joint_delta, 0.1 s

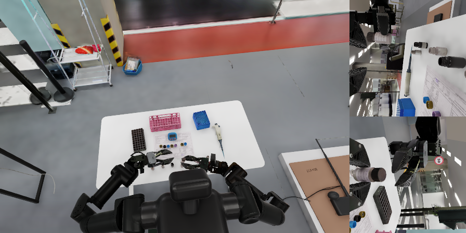R joints 10 -45 27 -114 -33 -6 35, 330 -14 152, 32 94 -9, 94 -33 -11, 23. L joints -5 61 -27 -121 -137 -11 37, 362 51 189, 20 -93 -30, 97 23 -7, 33. Camera -100 46 1366, 54 -3 -84, -10 -99 -3

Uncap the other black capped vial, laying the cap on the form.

R425513519545475503604484 L422465481549524474623501
